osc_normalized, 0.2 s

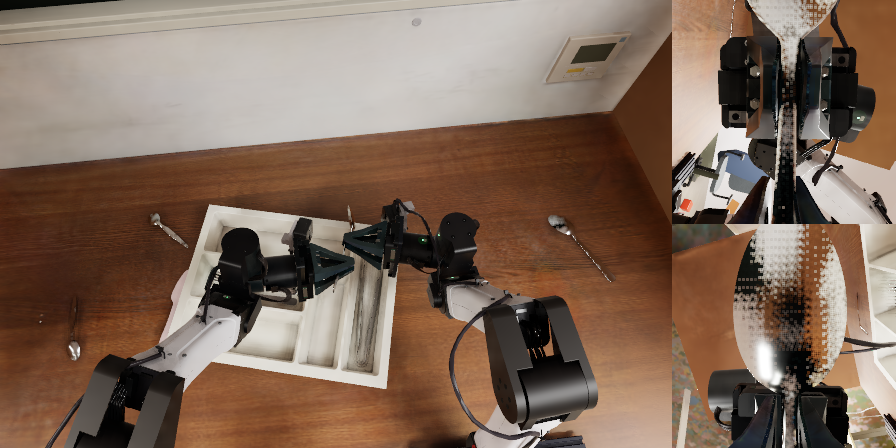R 382 -62 200, 26 97 -1, -26 6 -96, 12. L 333 -52 210, 4 -100 -9, 29 -7 96, 11. Camera 59 -16 917, 45 -3 -89, -10 -99 -2

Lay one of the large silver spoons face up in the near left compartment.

[0.001, 0.000, 0.003, 0.000, -0.006, 0.006, 0.43, 0.004, 0.000, -0.010, 0.003, 0.007, 0.004, 1.00]
